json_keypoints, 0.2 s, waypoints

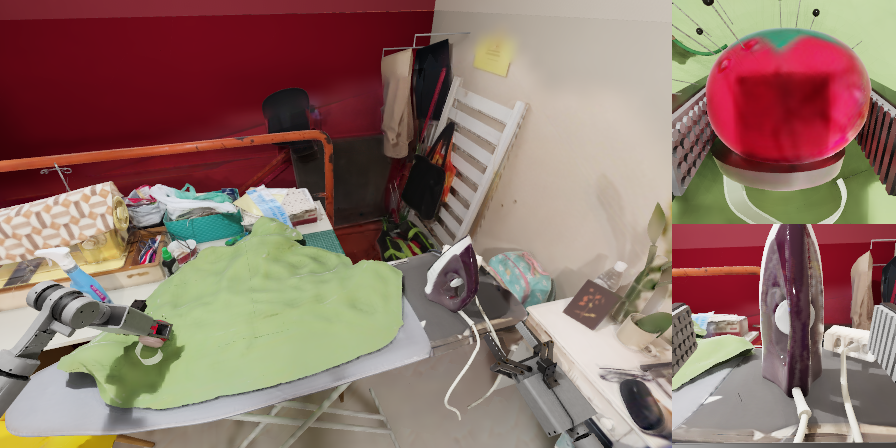R 502 -371 117, 92 33 22, 34 -94 -1, 81. L 549 445 52, 44 -4 -90, -10 -99 0, 58. Base. Camera 55 -2 724, 82 0 -58, -1 -100 -1
{"right": {"points": [391.9, -410.4, 90.5, 484.7, -323.3, 117.8, 519.2, -417.8, 116.5]}, "left": {"points": [497.0, 450.9, 159.8, 545.3, 406.8, 51.9, 553.3, 484.1, 51.9]}, "base": [0.0, 0.0, 0.000]}

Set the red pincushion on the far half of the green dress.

{"right": {"points": [391.8, -410.0, 90.3, 484.6, -323.1, 117.6, 519.1, -417.5, 116.1]}, "left": {"points": [499.4, 452.4, 179.2, 546.0, 410.8, 70.4, 553.9, 484.1, 70.6]}, "base": [0.0, -0.1, 0.000]}
